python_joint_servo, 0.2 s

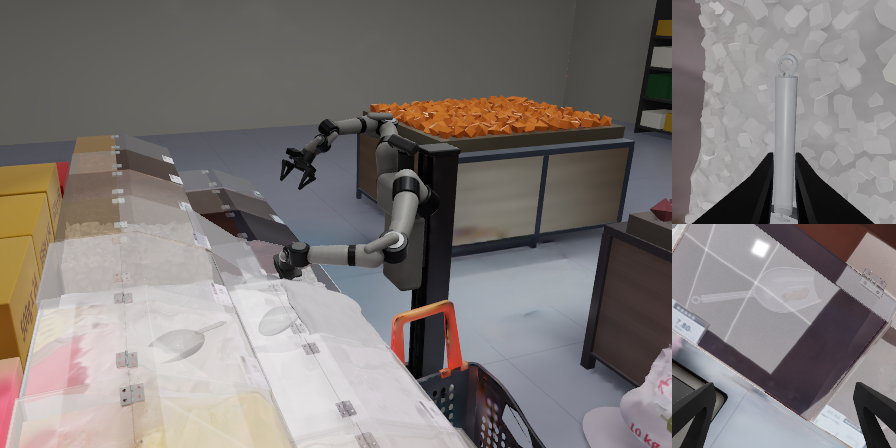R joints -84 113 -54 -142 81 49 -18, 378 -263 157, 61 20 -77, 53 -82 21, 90. L joints -43 41 -38 -90 -23 -57 -67, 497 62 -88, -5 -51 -86, -14 86 -50, 14. Torso joints 499. Base. Camera 964 1829 778, -32 -88 -34, -94 34 0
right.servo_j([-1.460, 1.967, -0.948, -2.474, 1.414, 0.863, -0.318])
right.gripper.move(0.090)
left.servo_j([-0.751, 0.714, -0.662, -1.571, -0.397, -1.003, -1.170])
left.gripper.move(0.014)
torso.move(0.499)
base.move(0.000, 0.000, 0.000)

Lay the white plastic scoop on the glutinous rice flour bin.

right.gripper.move(0.089)
left.servo_j([-0.795, 0.782, -0.688, -1.662, -0.316, -0.958, -1.177])
left.gripper.move(0.000)
